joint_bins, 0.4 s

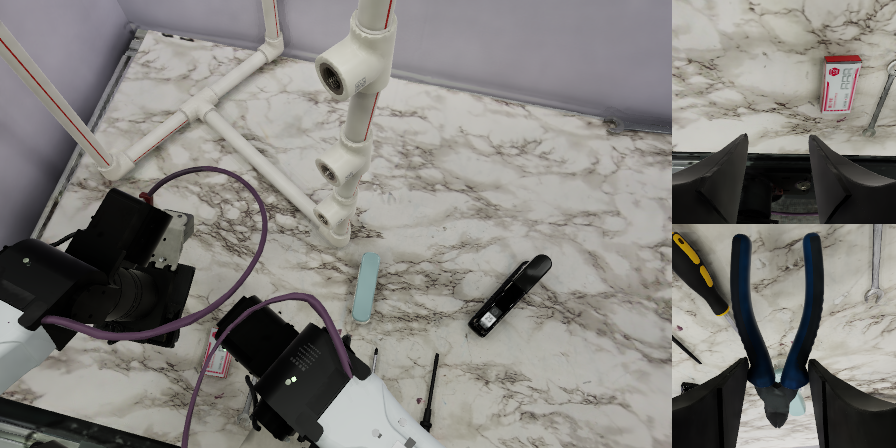R joints 62 114 98 -75 -5 -102, 195 27 103, -9 3 -100, 26 96 1, 49. L joints -13 75 57 -61 -2 -14, 213 259 105, 19 1 -98, 2 -100 0, 50. Camera 150 5 746, 37 8 -92, 22 -97 1

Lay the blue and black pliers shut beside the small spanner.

143 134 109 156 136 103 17 128 128 128 128 128 128 144
